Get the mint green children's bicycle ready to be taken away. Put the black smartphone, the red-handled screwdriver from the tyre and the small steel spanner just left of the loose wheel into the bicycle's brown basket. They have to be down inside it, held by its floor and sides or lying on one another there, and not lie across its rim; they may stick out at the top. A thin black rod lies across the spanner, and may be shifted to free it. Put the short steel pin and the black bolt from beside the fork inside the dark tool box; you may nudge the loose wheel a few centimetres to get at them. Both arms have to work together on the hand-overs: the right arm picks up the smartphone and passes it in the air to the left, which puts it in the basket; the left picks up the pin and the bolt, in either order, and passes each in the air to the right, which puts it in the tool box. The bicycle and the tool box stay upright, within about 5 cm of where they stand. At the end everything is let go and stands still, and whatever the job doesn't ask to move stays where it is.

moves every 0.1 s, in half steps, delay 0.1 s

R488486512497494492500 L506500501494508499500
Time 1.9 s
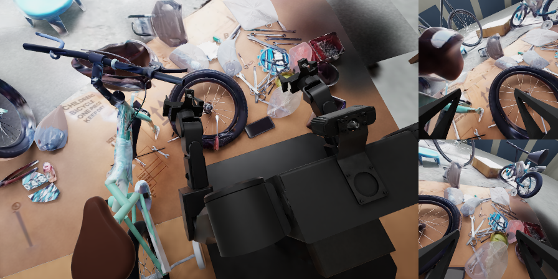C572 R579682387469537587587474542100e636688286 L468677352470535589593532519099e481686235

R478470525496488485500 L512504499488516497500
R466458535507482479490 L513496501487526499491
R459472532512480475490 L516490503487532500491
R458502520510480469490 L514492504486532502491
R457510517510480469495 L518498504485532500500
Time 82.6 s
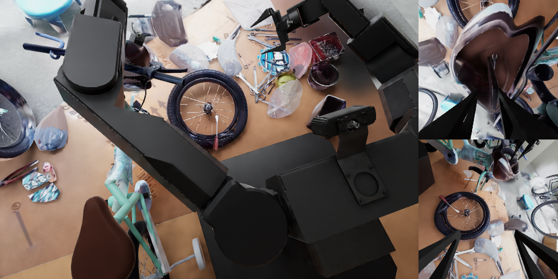C572 R538651393418555488454448572095e640624361 L422646375493599511481509402037e447575304

L503460499503500499500
L504444502506502501500
L531446514509508500500
L553460520509512500500
L557474520506514496500
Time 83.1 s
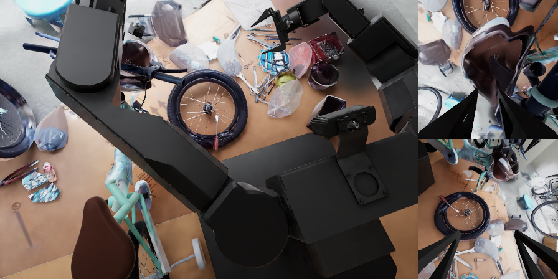C572 R538651393418555488454448572095e640624361 L427637376494599514478513403037e447572302

L560492523507516499500
L564506529509514500500
L582518531506518496500
L561522520503514497500
L563530516502514496500
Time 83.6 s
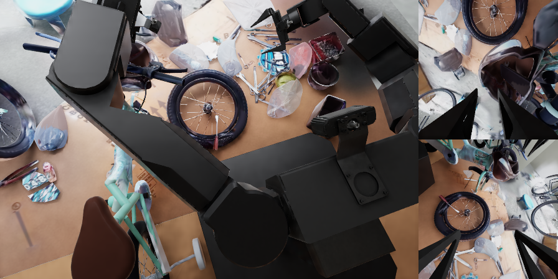C572 R538651393418555488454448572095e640624361 L441637383496598522467519408037e447573303

L566528519503514497500
L579530525505518498500
L566526519503516497500
L566524515502514496500e510510516
L566524515505514498500e509512513
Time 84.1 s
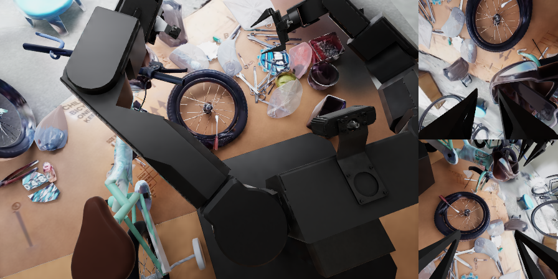C572 R538651393418555488454448572095e640624361 L453642387500597525460523411037e448578306

L576528517506518501500
L566528509502514496500
L567526507503514495500
L571520508507514494500
L585524506506518492500
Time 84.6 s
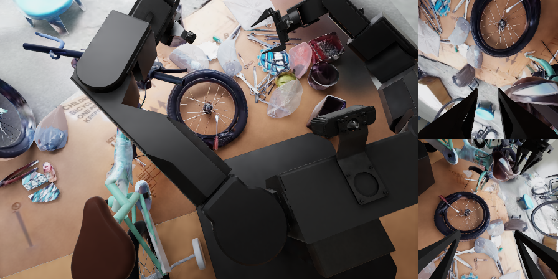C572 R538651393418555488454448572095e640624361 L466647390502595530452527417037e449582308

L570522501503514495500
L570516497503512493500
L575512495507514490500
L584518490507516490500e500522504
L565518488503512493500e502514505
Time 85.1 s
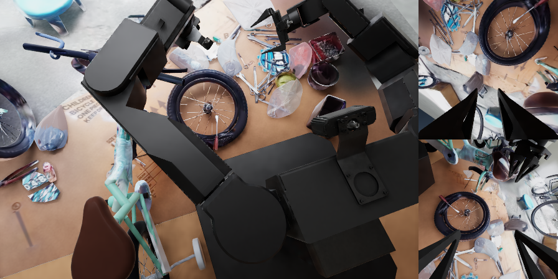C572 R538651393418555488454448572095e640624361 L483652390512593534446535423037e449587310

L559508483503512493500
L568506476505512489500
L580508469507516485500
L558508474503512488500
L547500469503508488500
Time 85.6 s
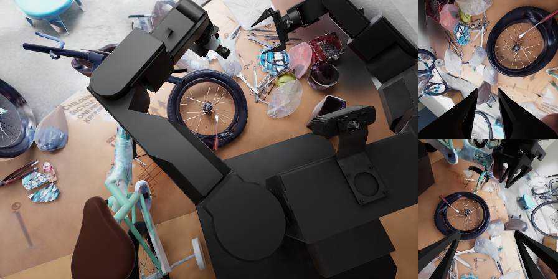C572 R538651393418555488454448572095e640624361 L499654385522591536441541431037e448593310

L550494464507506485500
L563496454506512483500
L548502463503510488500
L543498460504508486500
L548492454504508482500
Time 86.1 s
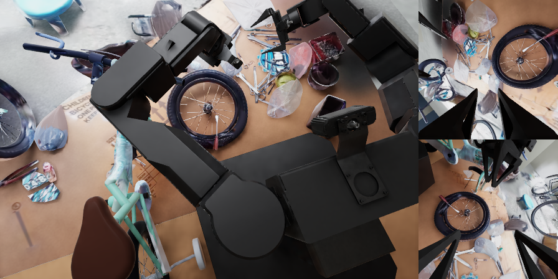C572 R538651393418555488454448572095e640624361 L511653378534586538443551436037e445599307

L552494445504510482500
L539498458503508488500
L537498453504510486500
L540496448504508482500
L546500433502510481500
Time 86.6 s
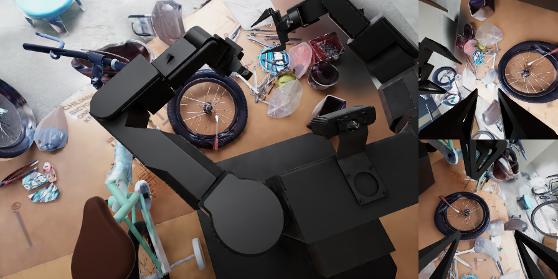C572 R538651393418555488454448572095e640624361 L522652366548579537446560441037e442605303

L533502452503510488500
L530502450502512486500
L530506445504512482500
L531516433504512482500e482554463
L524514447503510488500e488544473
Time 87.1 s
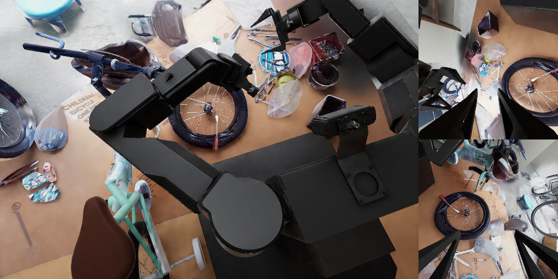C572 R538651393418555488454448572095e640624361 L531655353562571533450568447037e439613298

L517520453503512488500
L511532452506516487500
L506548439502516486500
L506544448497512492500
L497548459499512497500
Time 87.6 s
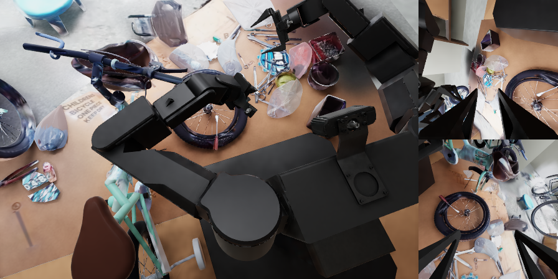C572 R538651393418555488454448572095e640624361 L535663341574563525453575453037e436623290

L492554470504516495500
L482570463500516496500
L486566469496510498500
L479562484497508501500
L474564490502514501500
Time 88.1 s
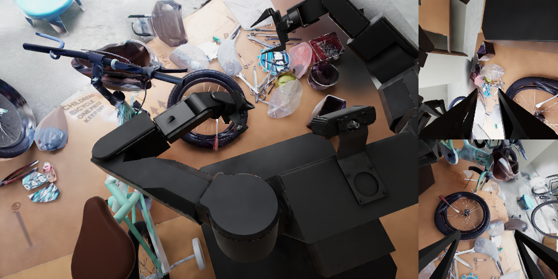C572 R538651393418555488454448572095e640624361 L535673335580557516450580466037e435628285

L467584485497512501500
L472570489497506503500
L470566493496506505500
L468566498502512505500
L462584496497510507500
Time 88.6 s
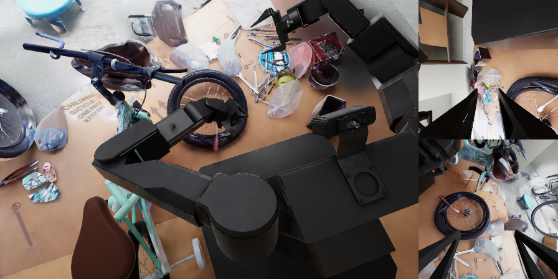C572 R538651393418555488454448572095e640624361 L529687333582557507446580474037e435631283

L472568494496506505500e506524492
L472564498497508507500e510524498
L473566501500514509500
L469574510500514509500
L477560503497508507500
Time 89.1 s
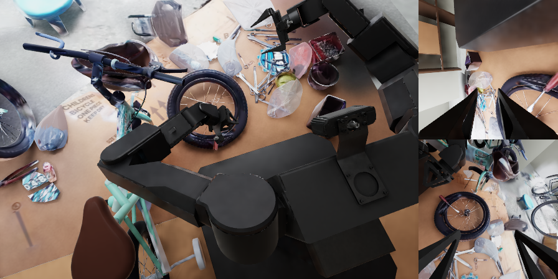C572 R538651393418555488454448572095e640624361 L522702332579561496440577481037e438636284

L474566504496508514500
L472570503497518516500
L469578510493516519500
L466576517492516527500
L462574520491520533500
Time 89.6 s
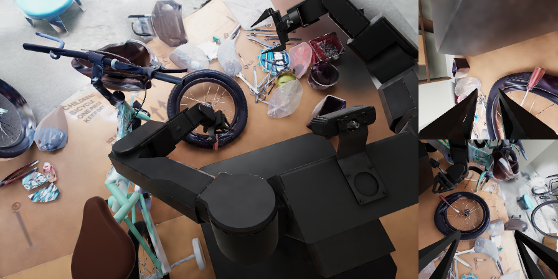C572 R538651393418555488454448572095e640624361 L516720331569570482427567485037e444639292

L469556530493520534500
L472544536492516536500
L476534533491514538500
L479530530491514538500
L484522530491514538500
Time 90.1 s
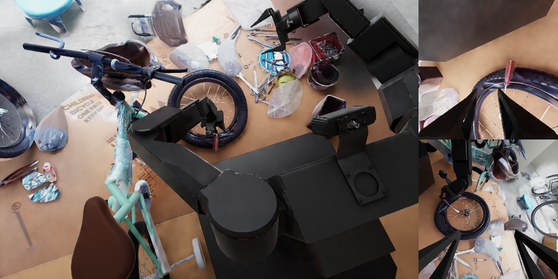C572 R538651393418555488454448572095e640624361 L510731336541584465409541492037e456639306

L484520530491512538500
L486518531491514538500
L486520531493512539500
L489522528496508529500
L491520520499506517500
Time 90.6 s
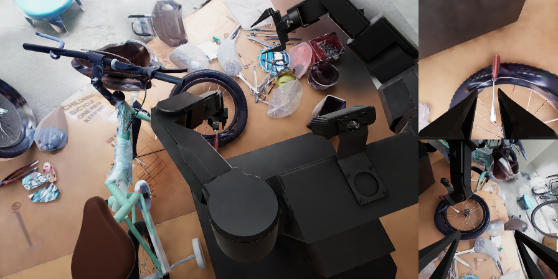C572 R538651393418555488454448572095e640624361 L509736341511588454401512499037e470638318

L483520514500502513500
L485518509499502513500
L491518509499504511500
L498516508498504508500
L497520503498504510500
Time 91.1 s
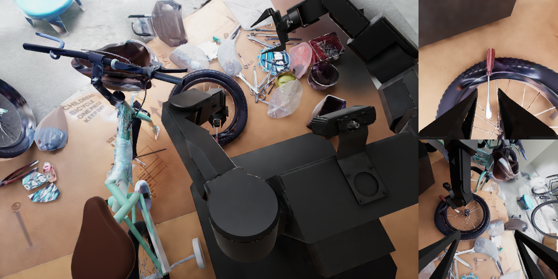C572 R538651393418555488454448572095e640624361 L507739345503589454400504501037e477639321

L494520499498502508500
L497514497
L497506497
L496504498
L497504497
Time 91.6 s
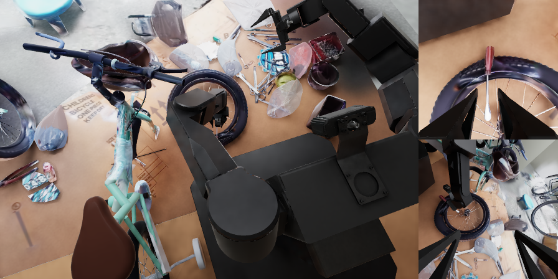C572 R538651393418555488454448572095e640624361 L506741345500588453400501501037e480640322

L499504497
L501504498
hold
hold
hold
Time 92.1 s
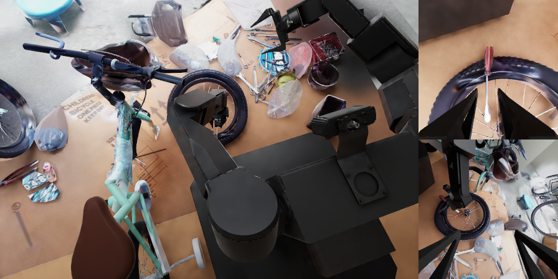C572 R538651393418555488454448572095e640624361 L506741345499588453400500501037e481642322

hold
L500514496
L502528492497500501500
L501536487
L502532492
L496522498
L493512501
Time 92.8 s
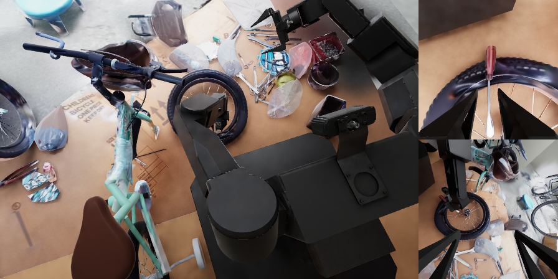C572 R538651393418555488454448572095e640624361 L507748342499587451400500502037e485645321

L495512502
L498514499
L499516497
L499516497
L497514501
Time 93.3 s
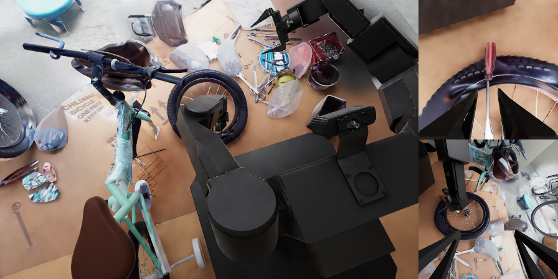C572 R538651393418555488454448572095e640624361 L507751342499587451400500502037e487648321

L497512501
L498506499
hold
hold
hold
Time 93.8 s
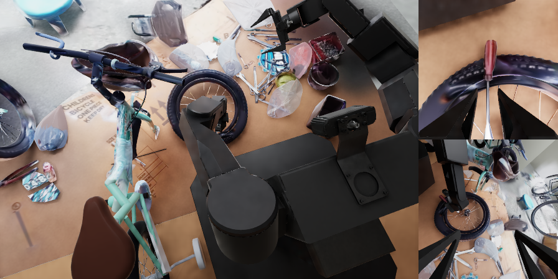C572 R538651393418555488454448572095e640624361 L507752342499587451400500502037e488649321

L498500499500500500463
L498500499500500500463
L498500499500500500478
L498500499500500500493
L500500500500500500493
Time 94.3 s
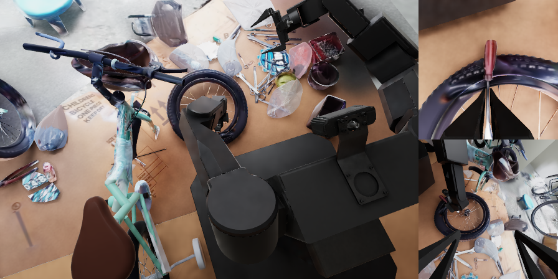C572 R538651393418555488454448572095e640624361 L507752342499587452400500502008e487648320

L499500502500500500493
L499486502
L498470499
L501446498506500496493
L497426503511498494493
L494418504522494490493
L505424498534490485493
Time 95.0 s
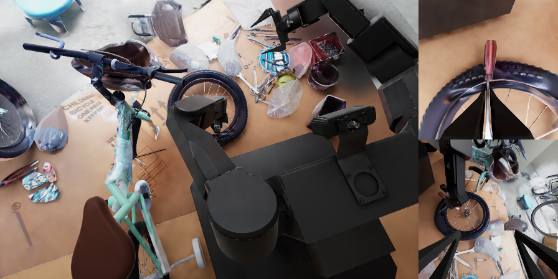C572 R538651393418555488454448572095e640624361 L503742341500593464400499497008e472641317

L515428481533490480493
L519428478531490481493
L524416491533492482493
L527404504535492481493
L530384512535492481493
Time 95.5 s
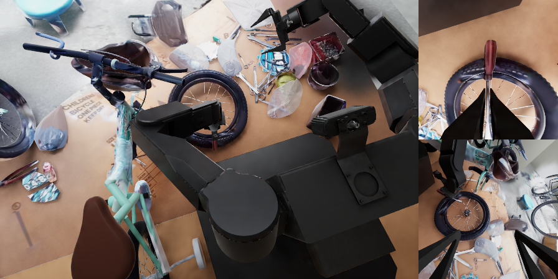C572 R538651393418555488454448572095e640624361 L504728338511599491401510489008e453634307

L531372519534492483493
L537364530531496486493
L540364534528498487493
L533364539527498490493
L524366538522496490493
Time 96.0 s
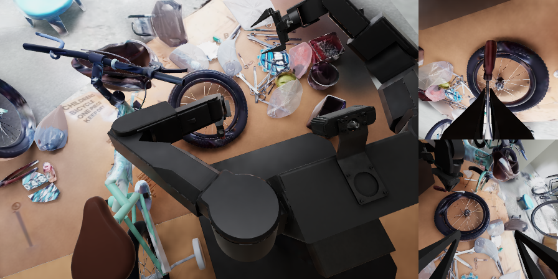C572 R538651393418555488454448572095e640624361 L510700343518597516403520486008e444626300

L515366544520494494493
L507366547520494496493
L495370553518492495493
L486374553515490496493
L469382554512486497493
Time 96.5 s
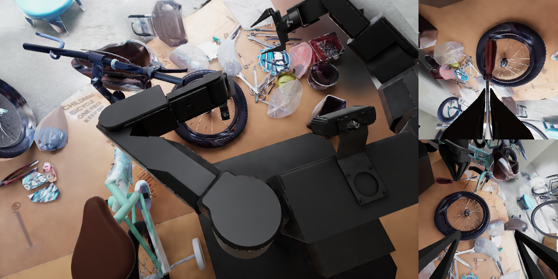C572 R538651393418555488454448572095e640624361 L508669355518594530405524481008e441611301

L456384557510484498493
L430396560507478499493
L415404564507474499493
L406414560505470498493
L405418558503470499493
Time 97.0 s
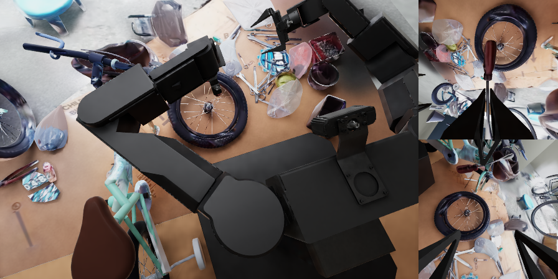C572 R538651393418555488454448572095e640624361 L492648367511593536410525465008e438597298

L416432549501474498493e493438481
L422444541503478499493e497446483
L424460531500478500493
L446472521498484499493
L448470522500484500493
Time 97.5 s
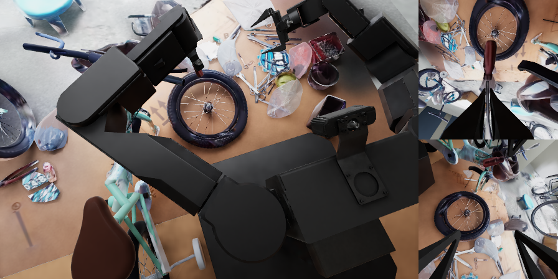C572 R538651393418555488454448572095e640624361 L477640375507593536416525452008e438588296

L438464524500480500493
L424460531500476500493
L442464526502482501493
L443470522500482500493
L437472522498478499493
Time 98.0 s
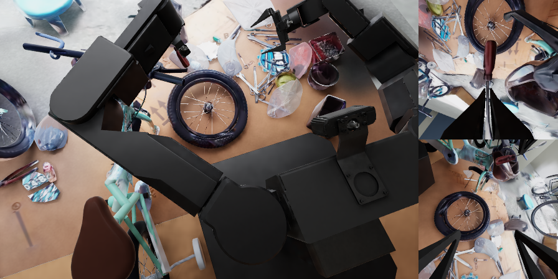C572 R538651393418555488454448572095e640624361 L463635379502594533425523438008e438583295

L421466528500472500493
L450468523500482500493
L452474522500480500493
L442478522497476501493
L435476521497474501493
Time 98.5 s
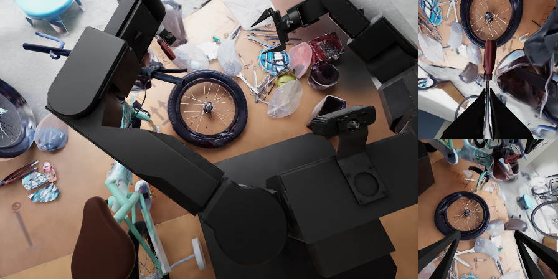C572 R538651393418555488454448572095e640624361 L450633383496595530436521426008e440580297

L428476517497468501493
L426480517497466501493
L447486515499474502493
L445492510497472501493
L437498508495466502493
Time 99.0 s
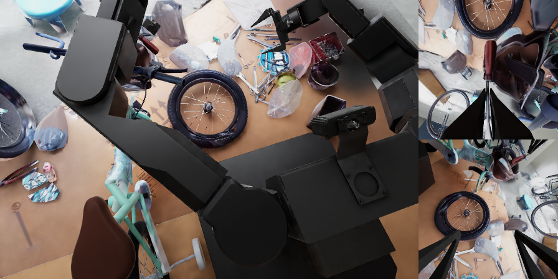C572 R538651393418555488454448572095e640624361 L432632385488597523458516410008e446579303

L453496507497474503493
L454508503497474503493
L445522499494468504493
L458516500497474503493
L468538494495480502493
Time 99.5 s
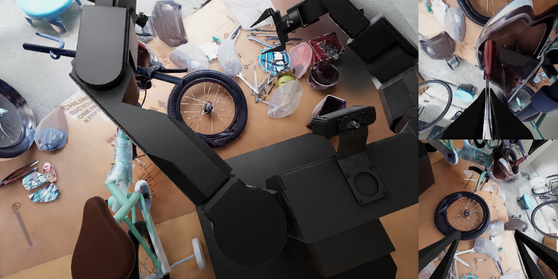C572 R538651393418555488454448572095e640624361 L422634385481597516478512403008e451580309

L467550491496482505493
L466562493494480504493
L481566493495486502493
L490552498497492503493
L500540500
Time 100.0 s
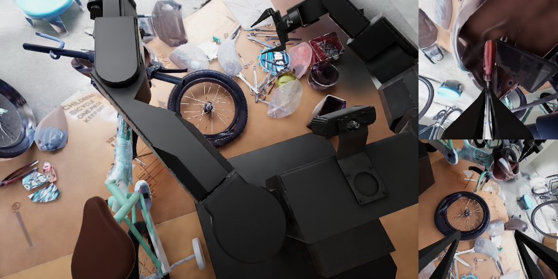C572 R538651393418555488454448572095e640624361 L414649382474596507489505401008e453588314

L501522503
L505518503501498498493
L503518503e506502505
L505520503
L502510501
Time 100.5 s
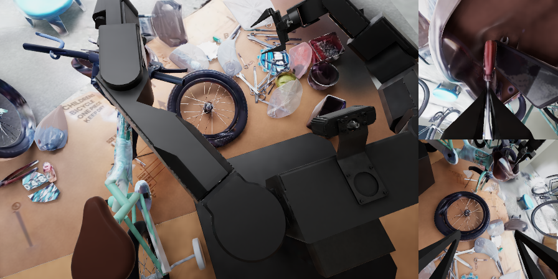C572 R538651393418555488454448572095e640624361 L414655382474596507491504401008e453591315

L503508503499500502493
L504512502
L505516503
L505516503
L505510503501500498493
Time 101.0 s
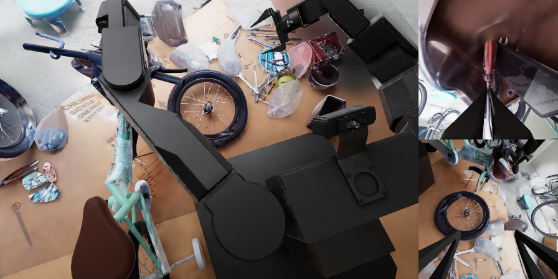C572 R538651393418555488454448572095e640624361 L413659381471596505491502400008e454593315

L506504505
L507500508
L506498507
L508498506
L508498506
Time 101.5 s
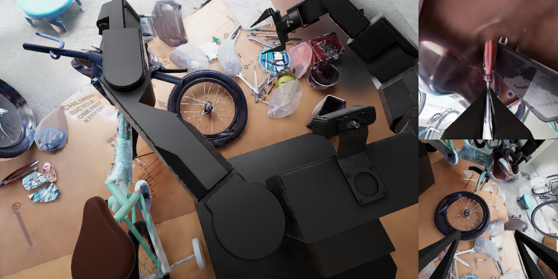C572 R538651393418555488454448572095e640624361 L412659381471596505491502400008e454594315

L507498508
L508500506
L505498504
hold
hold
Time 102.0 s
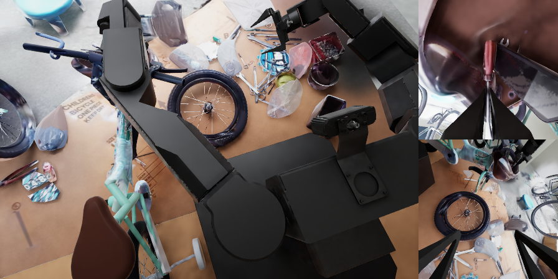C572 R538651393418555488454448572095e640624361 L413659381472596506491503400008e454594315

hold
hold
hold
L500500500500500500515
L500500500500500500515
L500500500500500500512
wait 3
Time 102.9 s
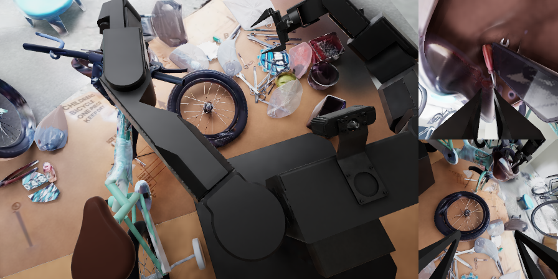C572 R538651393418555488454448572095e640624361 L413659381472596506491503400020e454592315

hold
L503466499501500498500
L506434501502502496500
L507410503507504494500
L504400500512502492500
L506414492513502486500
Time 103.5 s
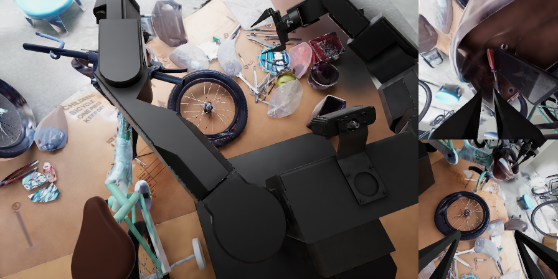C572 R538651393418555488454448572095e640624361 L417644382480597511490509401020e453586313

L518426490513502482500
L513456495507502490500
L508480502504504495500
hold
hold
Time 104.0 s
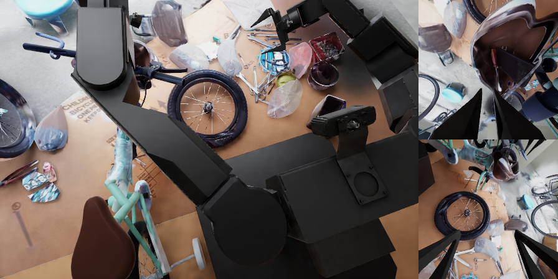C572 R538651393418555488454448572095e640624361 L419635382486598515490514401020e450579308

hold
L500502496
L498500495
L497500497
hold
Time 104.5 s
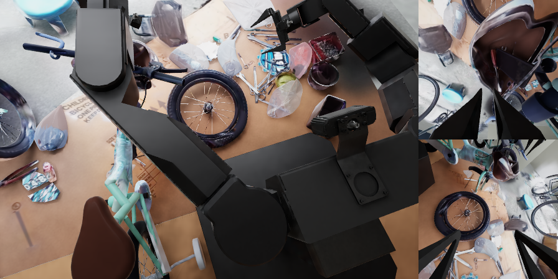C572 R538651393418555488454448572095e640624361 L419636381486598515490514401020e449579308

hold
hold
hold
hold
hold
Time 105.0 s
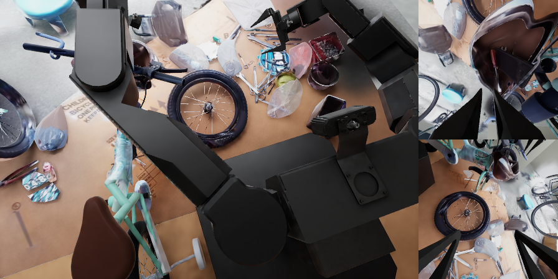C572 R538651393418555488454448572095e640624361 L419636381487598515490514402020e449579308

hold
hold
hold
hold
hold
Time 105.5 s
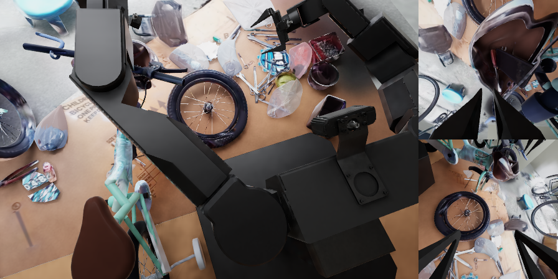C572 R538651393418555488454448572095e640624361 L419636381487598515490514402020e449579308

hold
hold
hold
hold
hold
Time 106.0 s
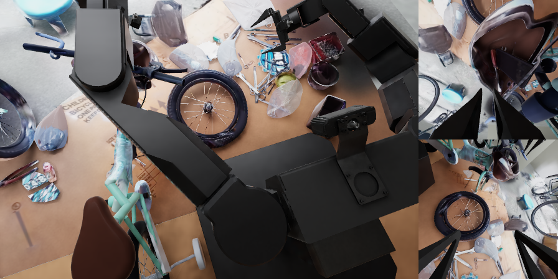C572 R538651393418555488454448572095e640624361 L419636381487598515490514402020e449579308

done
